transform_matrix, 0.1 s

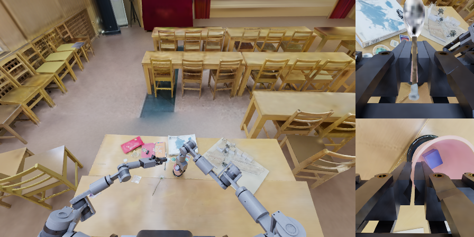R 525 -40 120, 8 6 -100, 80 60 10, 3. L 573 86 210, 44 -74 -51, -60 -67 45, 6. Camera -54 -45 1370, 68 2 -73, 1 -100 -2
right matrix: -0.598 0.797 0.082 0.525 0.801 0.595 0.057 -0.040 -0.003 0.100 -0.995 0.120; gripper: 0.003
left matrix: 0.671 -0.597 0.439 0.573 -0.109 -0.665 -0.739 0.086 0.733 0.448 -0.512 0.210; gripper: 0.006

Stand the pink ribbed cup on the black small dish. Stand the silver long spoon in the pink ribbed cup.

right matrix: -0.602 0.794 0.079 0.524 0.798 0.599 0.057 -0.041 -0.002 0.098 -0.995 0.118; gripper: 0.000
left matrix: 0.639 -0.592 0.491 0.606 0.099 -0.569 -0.816 0.049 0.763 0.571 -0.305 0.218; gripper: 0.000
